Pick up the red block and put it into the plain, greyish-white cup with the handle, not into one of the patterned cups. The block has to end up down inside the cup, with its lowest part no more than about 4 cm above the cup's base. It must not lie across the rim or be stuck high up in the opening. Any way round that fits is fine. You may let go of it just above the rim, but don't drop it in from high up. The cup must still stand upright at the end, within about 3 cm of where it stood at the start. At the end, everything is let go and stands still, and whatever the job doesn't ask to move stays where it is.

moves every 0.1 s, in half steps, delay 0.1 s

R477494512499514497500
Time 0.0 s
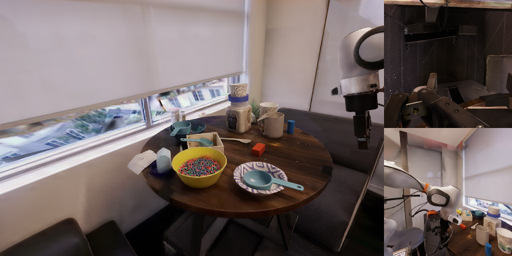C523 R632581377508594468428483432087e678483296

R455488521499528496500
R430484534497542495500
R412480545498550493500
R405480553498554493500
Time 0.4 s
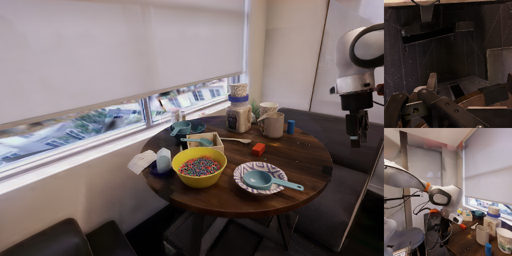C523 R627580378505594467420483442087e676483298

R402482557497554491500
R401484559497556491500
R401486559496556492500
R401488559496556492500
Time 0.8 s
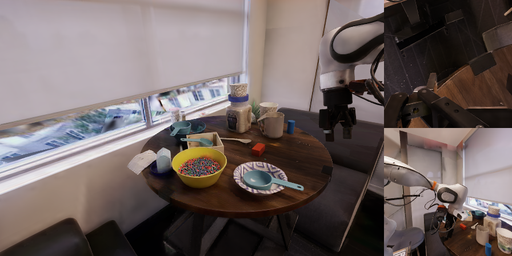C523 R615578385499594465407486465087e669482306

R402488557496556492500
R400488556496556492500
R400488556496556492500
R400490556496556492500
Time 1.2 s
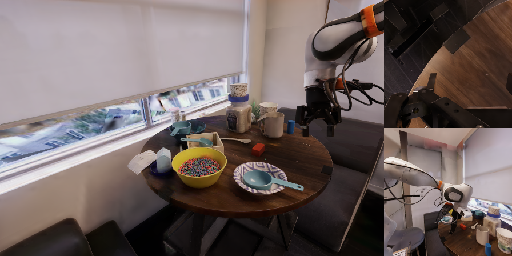C523 R602577391492593465401489492087e662482313

R400492556497556491500
R401494554497556491500
R399496554498556493500
R399498554498556493500
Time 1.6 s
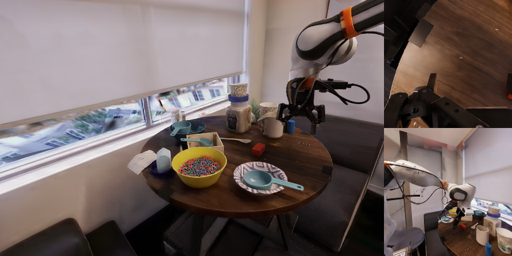C523 R589576398487593467402493519087e656484320

R401498554498556493500
R426498541497540495500
R431498539497536497500
R438498537497534497500
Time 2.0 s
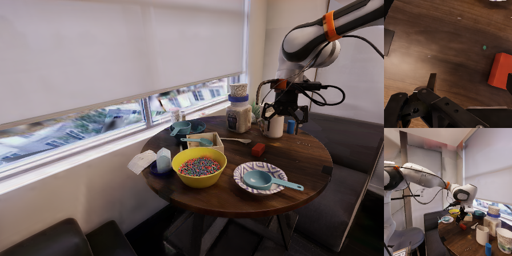C523 R577577404483594470409496541087e651486325

R438498535497534497500
R449498528499528497500
R452498525498524499500
R457498522498522499500
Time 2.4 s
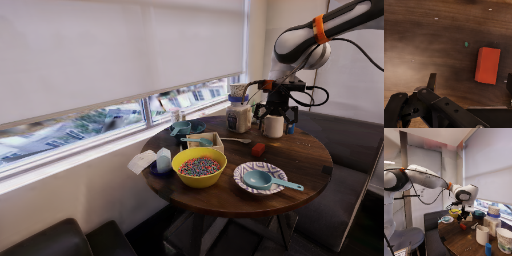C523 R571578407481594472415499553087e648487328

R460498521498520499500
R463498517498518499500
R465498516498516499500
R465498516498516499500
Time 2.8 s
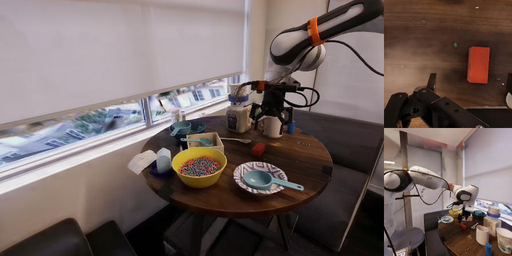C523 R567578409480594473420500560087e646488330

R465498516500516500500
R468496515499514502500
R474496510499510502500
R480494508499508502500
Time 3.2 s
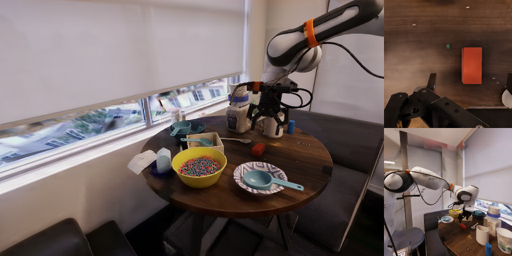C523 R565579411479594474423500564087e645489331

R483494507499506502500
R483492507499506502500
R483492507499506502500
R486494506
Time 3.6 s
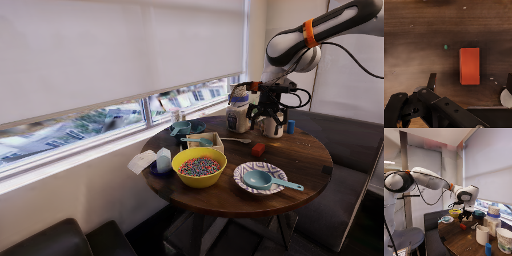C523 R564579411478594474424500565087e644489331

R491498503
R495500503
hold
hold
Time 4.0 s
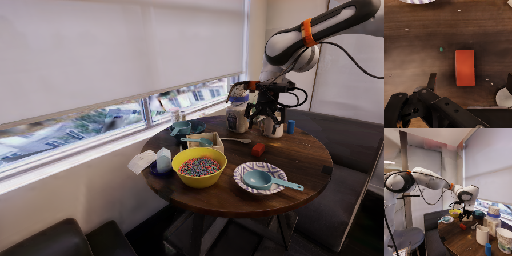C523 R562578412477594475425500566087e644490332

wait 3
R502516501
R502534501500496500500
R502554501500494500494
R504562499500494500494
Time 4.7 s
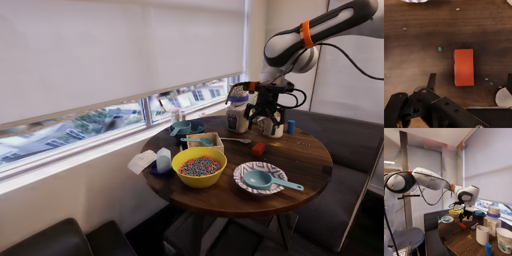C523 R562580412478594475426500567086e643490332

R505558497499492502500
R506550496499492502494
R506538494501492503494
R506530494501492503495
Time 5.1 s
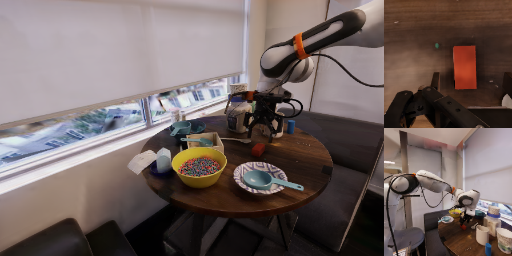C523 R562588413479594474425501566077e641492335

R507526492501492503500
R507524492501494503500
R507524492501494503494
R507524492501494503494
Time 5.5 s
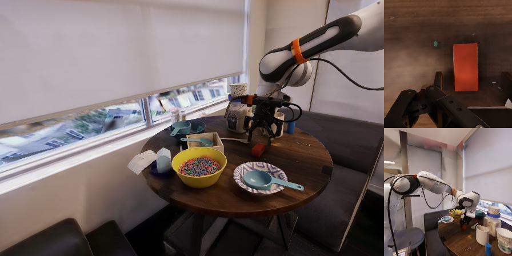C523 R562591413479594474425501566074e640493336

R507520492501494503488
R507516492501494503493
R507512490501494503487
R507508490501494504493
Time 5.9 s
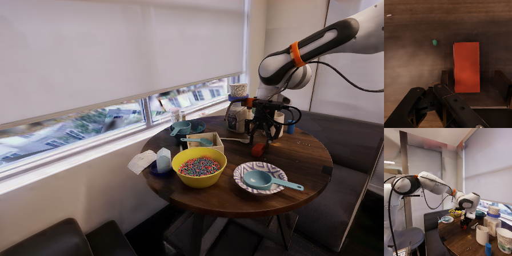C523 R562594413479594474425501566060e639493336

R506506489501494504460
R507506492501494503460
R507506492501494503460
R507504492501494503460
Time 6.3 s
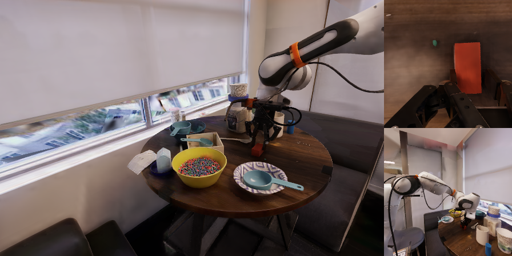C523 R562594413478594474424501565036e639493336

R507502492499496502469
R507502492500498500469
R506502494500500500469
R506502494
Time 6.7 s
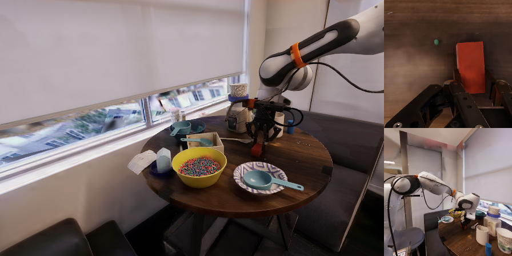C523 R562594413478594474423500564031e640493336

R506502496
R503502497
hold
hold
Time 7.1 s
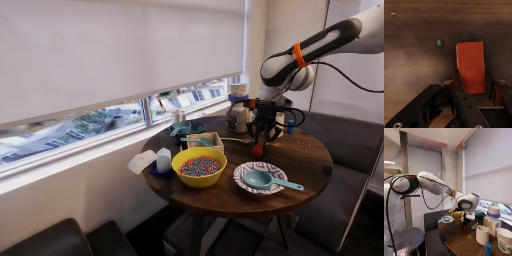C523 R562594412478594474423499564031e640492335

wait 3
R501476503501498498490
R501450503503498499490
R504426506514488494490
R506404508526480490490
R508394513535474488490
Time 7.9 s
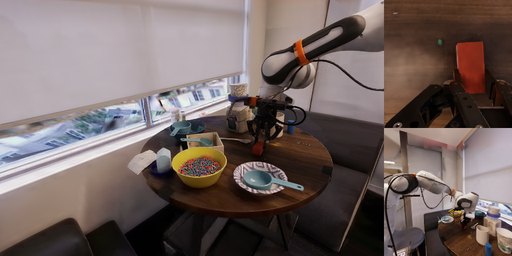C523 R563591413479595477422498562031e642491333

R508390515540472488490
R514396521542472486490
R518404529544472487490
R524412537546472488490
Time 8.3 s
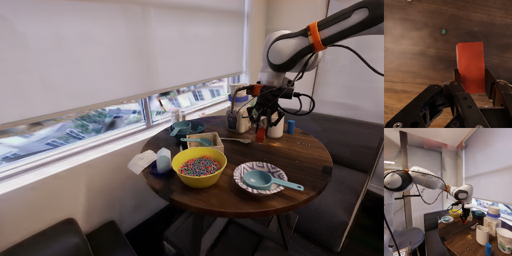C523 R564577414487599493413492549031e646488327

R528420543545470489490
R535426549544470489490
R540432553544470489490
R544440558544470489490
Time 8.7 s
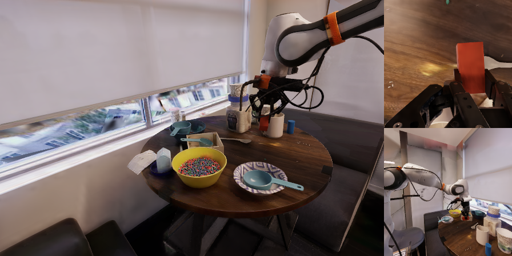C523 R568567420493599513407489534031e650485321

R547446561545470489490
R552456567545470489490
R556460568544470489490
R557468571544470487490
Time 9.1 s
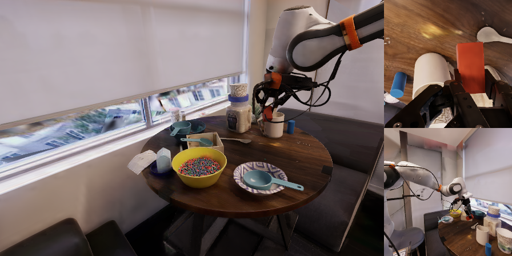C523 R574561429494594533402488517031e655484317

R559470571544470487490
R542476551532478491490
R540478546530480493490
R534478545528482492490
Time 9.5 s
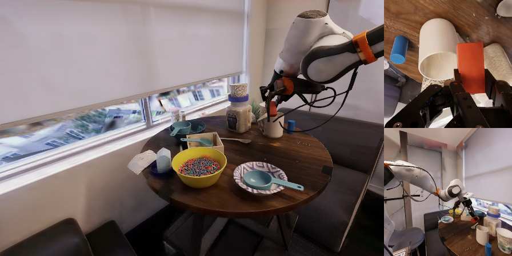C523 R581560438494587549400492502031e658483315

R534476545528482492490
R528478536523486495490
R525478533520488496490
R521476532518490495490
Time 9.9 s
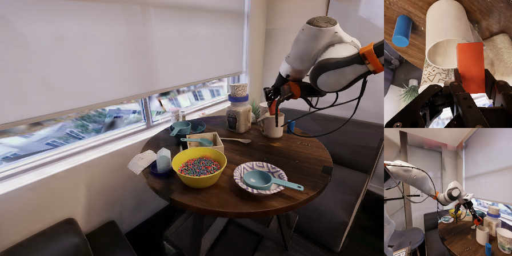C523 R585560443492581558400495493031e660483314

R520476530516490495490
R520476530516492497490
R520478530516492497490
R520478530516492497490
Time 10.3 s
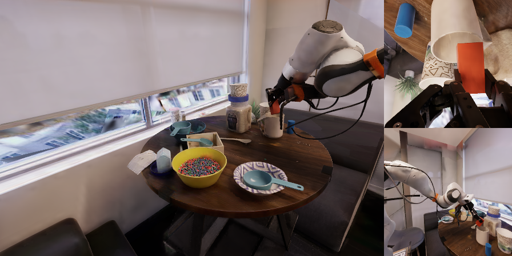C523 R587560445491578562401497488031e661482314

R520478530516492497490
R515476526511496497490
R510476520509498499490
R507476517506500500490
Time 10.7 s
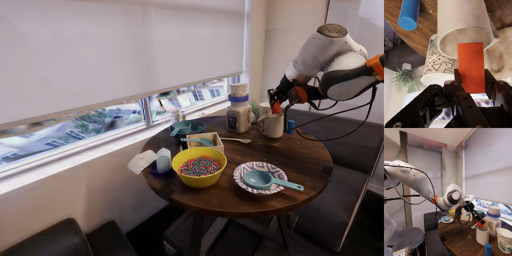C523 R589560447489575565401499485031e661483315

R505476516506500500490
R505476516506500500490
R505476516506500500490
R506478514
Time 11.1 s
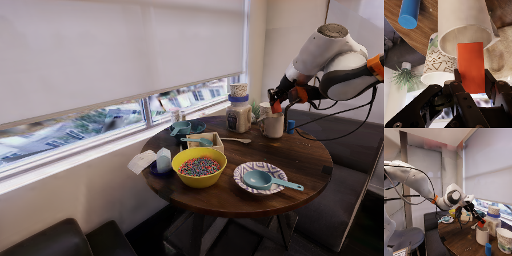C523 R589559448489575566401500484031e661482315

R505484512
R501488511
R498494508
R496498505
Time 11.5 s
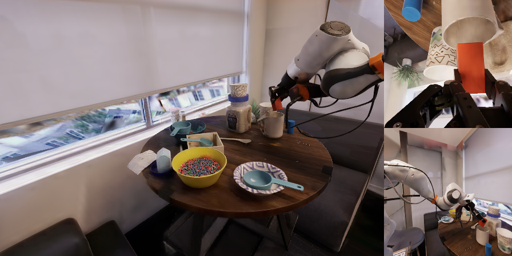C523 R590557449489573567401500484031e662482314

R497502503
R497504503
R497506503
R497506503
R497504501
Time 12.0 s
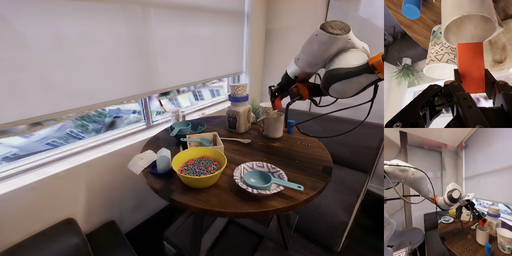C523 R590556449489573567401500484031e662482314

R497502501
hold
hold
hold
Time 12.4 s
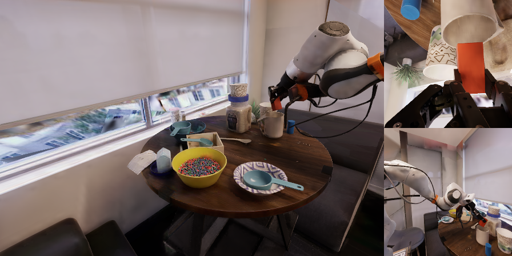C523 R590557449489573567401500484031e661483315

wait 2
R496510499
R496520499
R494534498
R494542498
R496544499
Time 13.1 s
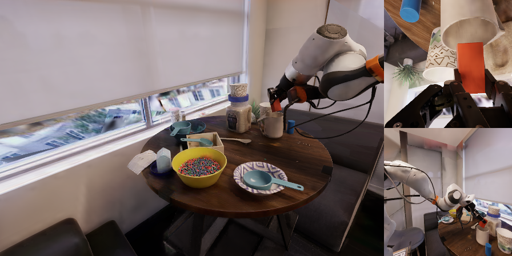C523 R589559450490573567401501485031e661483316

R499544497
R501536496
R504528495
R504518493499498502540
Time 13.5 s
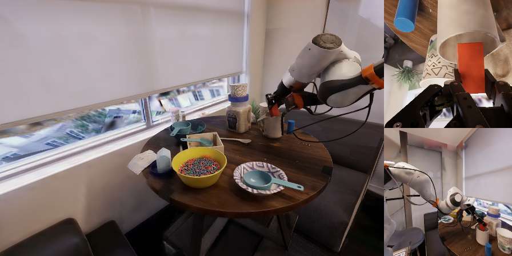C523 R588565450491573567401501485031e659483318

R505510491499498502540
R505506491501498503540
R505504491501498503540
R507504492499498502538
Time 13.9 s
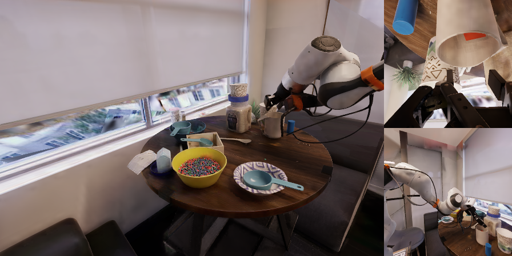C523 R588566450491573568401501485053e658483319

R507504492499498504529
R507478490487498500519
R506450489475498498509
R504418489462498494500
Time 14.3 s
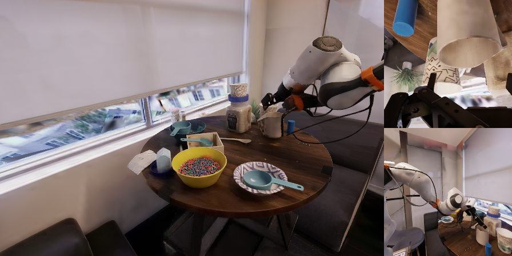C523 R589566450490575566401499485086e658483319

R498396487455496490500
R490392486451494488500
R483398486449492490500
R481434494463492492500
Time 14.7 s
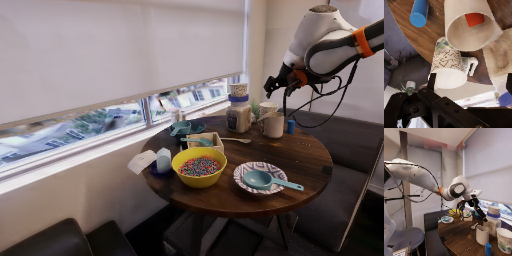C523 R592552449493587549401499488086e659483317

R476468503477492495500
R477498505487492496500
R479510501489494496500
R482508498490494497500
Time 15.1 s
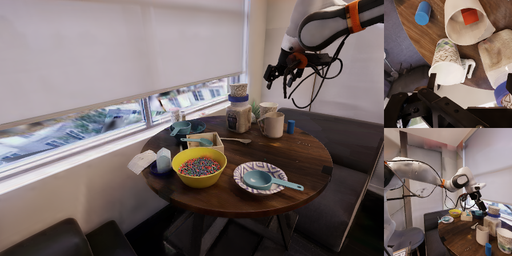C523 R591545449494591541401500487086e657484319

R485500495492494499500
R489496496494494500500
R492496498
hold
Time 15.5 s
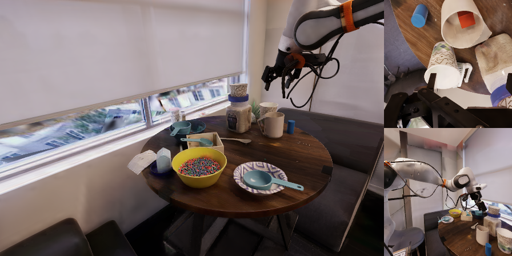C523 R589546449494593537401500484086e655484321

hold
hold
hold
hold
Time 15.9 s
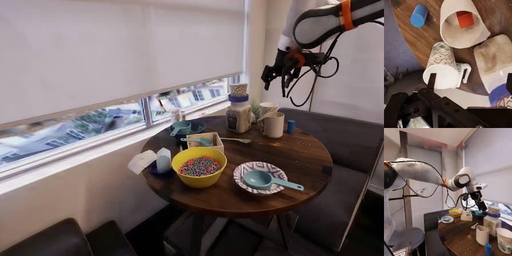C523 R589545449494593536401500484086e655484322

hold
hold
hold
hold
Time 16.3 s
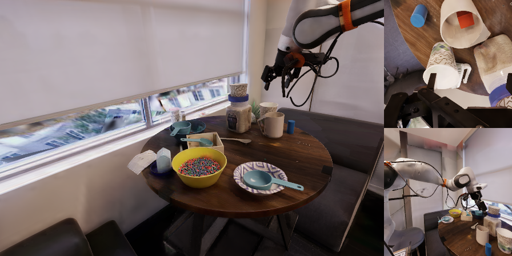C523 R589545449494593536401500484086e655484322

hold
hold
hold
hold
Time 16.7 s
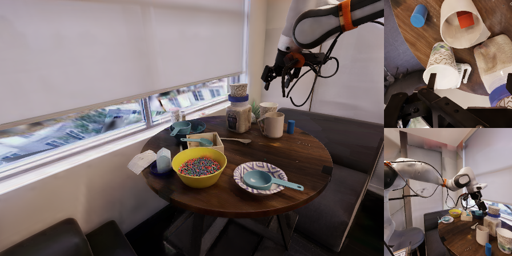C523 R589545449494593536401500484086e655484322

hold
hold
hold
hold
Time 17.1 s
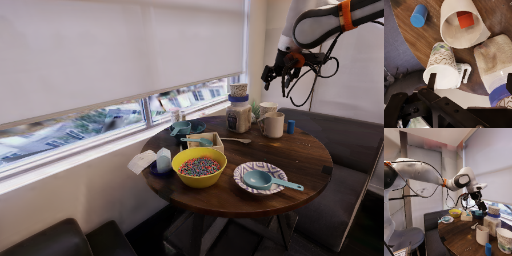C523 R589545449494593536401500484086e655484322

done
